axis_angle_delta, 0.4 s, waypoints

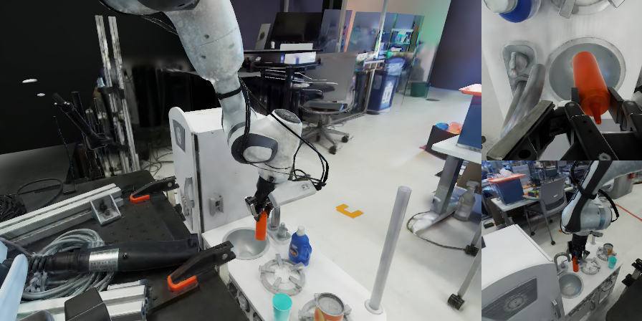R 614 165 148, -4 24 -97, -100 -6 2, 33. Camera 222 -418 647, 44 80 -41, 88 -48 0

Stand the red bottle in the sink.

position: -2.0 6.3 -7.2; rotation: 0.09 -0.57 0.82 1.6; gripper: 0.0
